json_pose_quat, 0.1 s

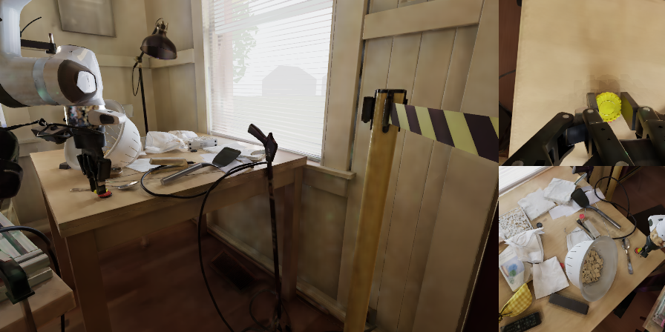R 277 9 29, -2 0 -100, 1 100 0, 30. Camera -25 -707 283, 78 56 -28, 58 -81 0
{"arm": {"position": [0.277, 0.009, 0.029], "rotation": [0.009, -0.005, -1.000, 0.002], "gripper": 0.030}}

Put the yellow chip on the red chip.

{"arm": {"position": [0.285, 0.011, 0.032], "rotation": [-0.002, -0.004, -1.000, 0.001], "gripper": 0.015}}
